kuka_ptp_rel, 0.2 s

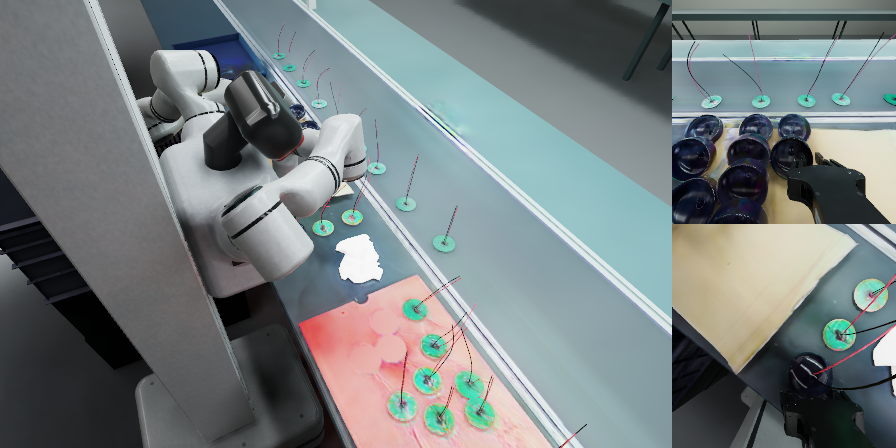R joints 110 125 -148 -65 -90 -71 243, 119 107 24, -8 -2 -100, 65 -76 -4, 62. L joints 24 -96 76 105 123 57 -159, 293 440 42, 62 0 -78, 1 -100 0, 25. Camera -69 -610 869, 29 62 -73, 91 -42 0

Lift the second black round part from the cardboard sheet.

R: PTP_REL {A1 -0.21, A2 0.66, A3 -0.57, A4 0.66, A5 -0.16, A6 0.62, A7 -0.21}
R: GRIP(50.0)
L: PTP_REL {A1 -0.58, A2 -0.25, A3 0.24, A4 -0.77, A5 0.40, A6 -0.29, A7 0.16}
L: GRIP(25.7)
